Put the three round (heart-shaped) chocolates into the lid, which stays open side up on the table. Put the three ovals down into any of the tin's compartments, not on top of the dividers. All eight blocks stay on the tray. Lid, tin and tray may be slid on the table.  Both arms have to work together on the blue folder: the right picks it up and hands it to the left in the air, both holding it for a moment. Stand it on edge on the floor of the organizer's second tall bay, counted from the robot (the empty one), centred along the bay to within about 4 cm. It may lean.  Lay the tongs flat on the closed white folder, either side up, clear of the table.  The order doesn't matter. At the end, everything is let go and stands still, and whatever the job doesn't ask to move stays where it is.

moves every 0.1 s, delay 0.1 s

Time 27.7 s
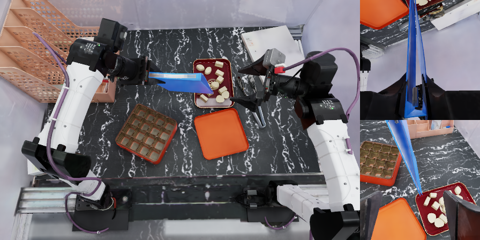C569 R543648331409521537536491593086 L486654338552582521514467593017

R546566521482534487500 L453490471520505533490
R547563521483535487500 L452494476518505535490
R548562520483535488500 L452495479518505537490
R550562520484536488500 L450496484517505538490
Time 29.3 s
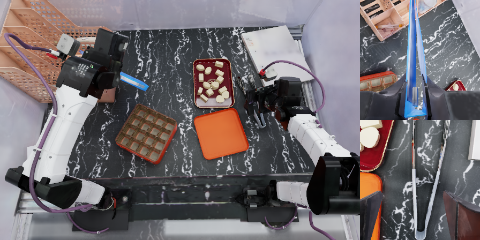C569 R576705342477572565595501532086 L443649348453562562553463577017

R514504504501508497500 L479510530500492547490
R514504503501508498500 L483508522499493542490
R513504503500507498500 L485504514498494537490
R511504502500506498500 L487496506498495530490
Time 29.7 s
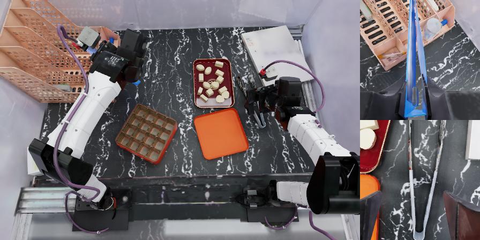C569 R577705342479572566595500530086 L440657359433544559557479580017

R508502502500504499500 L489491500497496525490
R505500501 L490490495496497521490
R502500500 L491491492494498519490
L492491490494499517490
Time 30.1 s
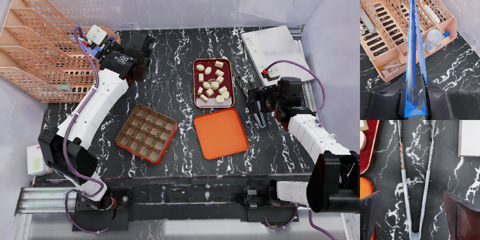C569 R579706343483572567597499526086 L439658362427535558556482581017

L493490490494500516490
L493491490493500516490
L493492489493500515490
L493493489493500514490
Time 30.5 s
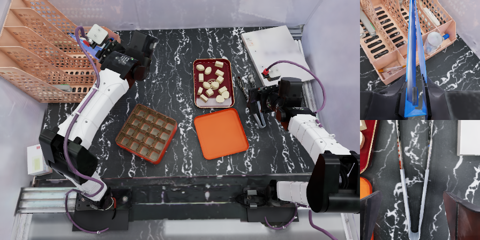C569 R580706343484572567597498525086 L438657362426533558556484581017

L492494490494499512490
L491496492495499509490
L493496494497498506490
L495498496498499503490
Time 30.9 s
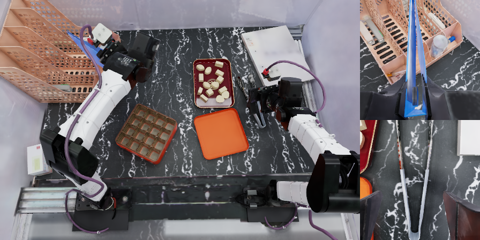C569 R580706343484572567597498525086 L437656361423528557558493581017

L498498498
hold
hold
L501499501
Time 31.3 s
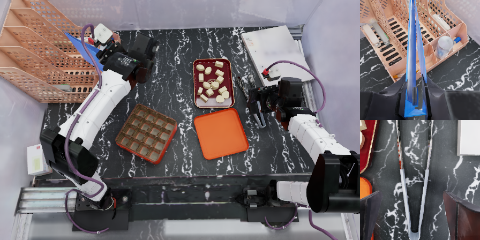C569 R580706343484572567597498525086 L436656359422527556557497582017

L501498501
L501498502
L501498502
L501498501
L501498501
L501499501
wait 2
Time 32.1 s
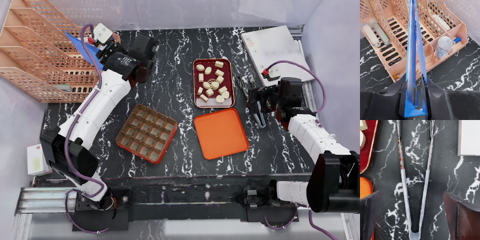C569 R580706343483572567597499525086 L436655360422527556557496582017

hold
L487500506501496499490
L473501512502493499490
L459502518502489499490
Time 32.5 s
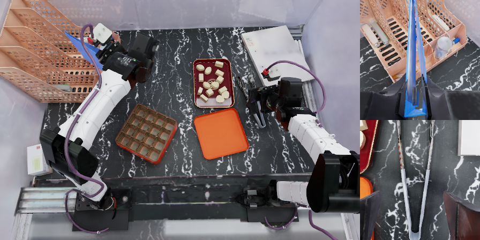C569 R580706343483572567597499525086 L436655360422527556557495582017

L449506523501486499490
L448507525500486499490
L451508526500487499490
L456509523499489500490
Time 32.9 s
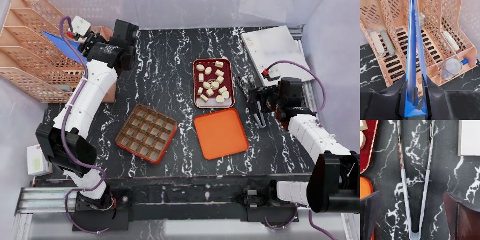C569 R580706343483572567597499525086 L420654365414526543542491590017

L459508521499491499490
L462508519498492499490
L463507518498492499490
L463508518498492499490
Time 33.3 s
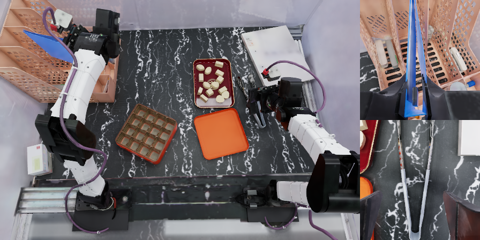C569 R580706343483572567597499525086 L406654370409526533531489594017

L463511516496493500490
L465517514494493500490
L467521513493493500490
L479530511493495500490
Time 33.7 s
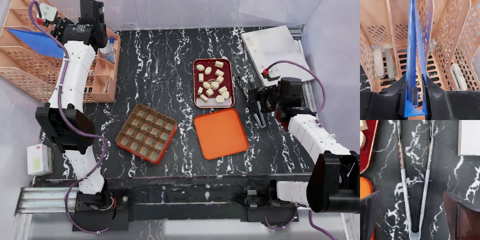C569 R580706343483572567597499525086 L395655375406525524522487597017

L489539507492497500490
L497545503491498500490
L500548503493498500490
L500552504493498500490
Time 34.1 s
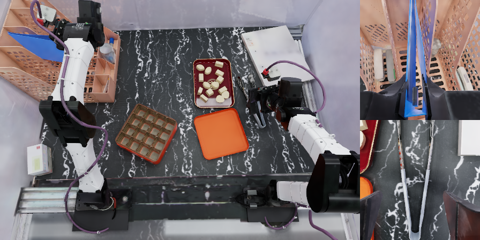C569 R580706343483572567597499525086 L391662377406527520518491598017

L501554504493498501490
L501550505495497501490
L501546505497497501490
L500538503498498501490
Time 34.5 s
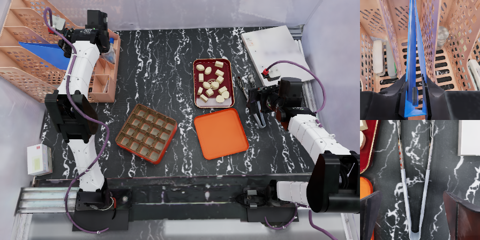C569 R580706343483572567597499525086 L392675378406528517516497599017

L499530500498498502490
L499524499
L499521500
L498520499
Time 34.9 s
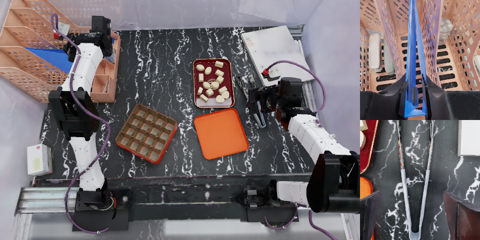C569 R580706343483572567597499525086 L392681379406529515515497599017

L498519499498499502490
L498516499498499502490
L498513499498499502490
L499513498497499502490
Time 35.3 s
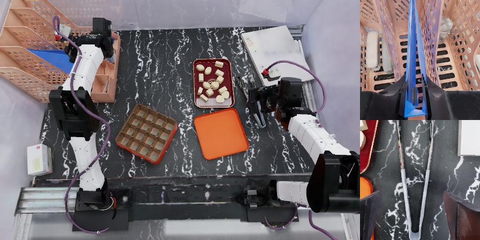C569 R580706343483572567597499525086 L392683379406529516515496599017

L499514498497499502490
L498514497497499502490
L498512497497499502490
L499507498498500502490
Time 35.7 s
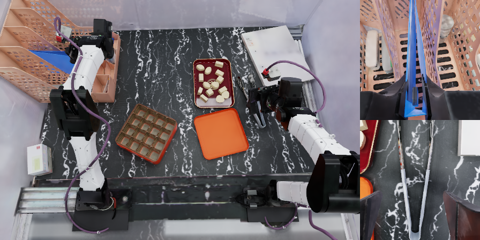C569 R580706343483572567597499525086 L392685379405529515515497599017

hold
hold
L500498500
L500498500
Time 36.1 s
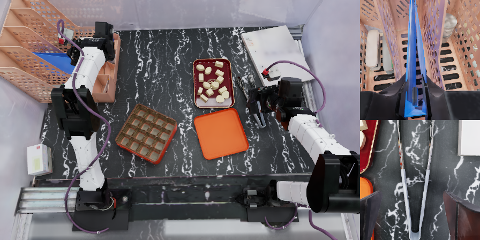C569 R580706343483572567597499525086 L391687379405527514514498599017

L500498499
L501498499
L501498499
L501498498
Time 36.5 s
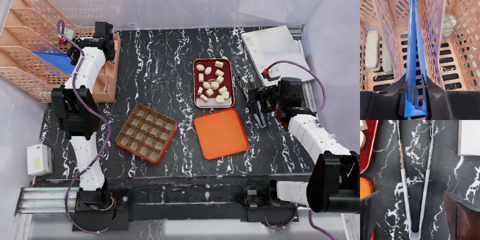C569 R580706343483572567597499525086 L391687379405527514514498599017

L500498498
L500498498
L500498499
L501498499
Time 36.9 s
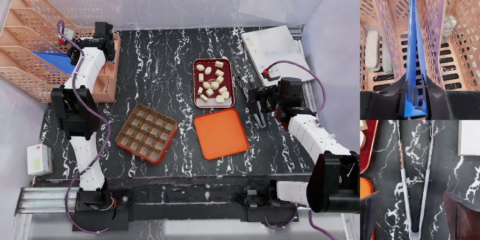C569 R580706343483572567597499525086 L391687379405527514514498599017

L501498499
L501498499
L500498499
L501498499
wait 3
